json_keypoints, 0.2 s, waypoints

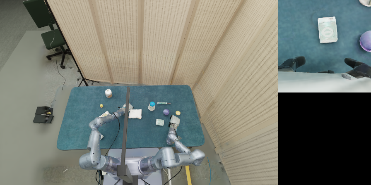R 382 -345 96, 12 40 -91, 96 -30 0, 74, tips -16 89 122, -32 150 129, -32 79 85, -47 75 75, -63 69 70. L 522 55 25, -12 18 -98, 65 -73 -21, 96, tips 5 73 131, 21 157 136, 27 73 101, 42 71 88, 56 65 74. Camera -137 -44 1399, 55 -1 -84, 0 -100 1
{"right": {"points": [368.2, -392.1, 205.3, 337.6, -330.9, 96.2, 427.0, -358.5, 95.8], "thumb": [-15.6, 88.5, 121.9], "index": [-31.6, 149.7, 129.3], "middle": [-32.2, 78.6, 85.4], "ring": [-47.0, 75.2, 74.5], "little": [-63.2, 69.1, 70.2]}, "left": {"points": [536.5, 33.6, 142.7, 559.8, 12.7, 13.2, 484.5, 97.2, 37.8], "thumb": [5.5, 73.0, 131.4], "index": [20.5, 156.9, 135.8], "middle": [27.1, 73.2, 101.4], "ring": [42.0, 71.2, 87.9], "little": [56.2, 64.7, 74.2]}}

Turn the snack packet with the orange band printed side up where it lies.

{"right": {"points": [368.1, -392.2, 205.3, 334.4, -329.8, 96.2, 430.4, -359.5, 95.8], "thumb": [-15.4, 89.3, 121.3]}, "left": {"points": [521.3, 46.5, 143.6, 547.5, 24.3, 13.4, 468.2, 113.4, 39.5], "thumb": [5.4, 73.3, 131.3], "index": [20.5, 156.6, 135.9]}}
